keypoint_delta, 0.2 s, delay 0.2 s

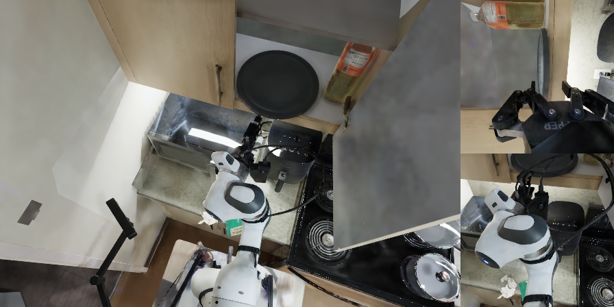R 93 814 489, 42 0 91, 1 100 -1, 63. Camera 1474, 0 91 42, 100 0 0

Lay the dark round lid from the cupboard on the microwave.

R513500526500505500499496500
